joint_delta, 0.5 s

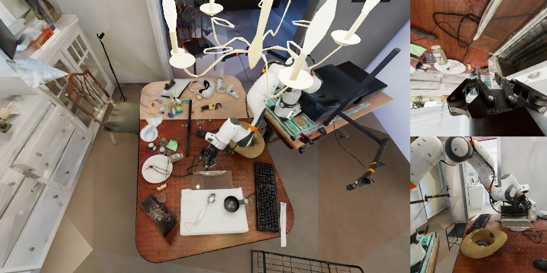R joints 11 47 1 -93 -13 182 19, 819 182 216, 65 13 -75, -11 99 8, 45. Camera 991 578 1195, -24 -49 -84, -90 43 0

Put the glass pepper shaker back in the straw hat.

R417557531524466576450505
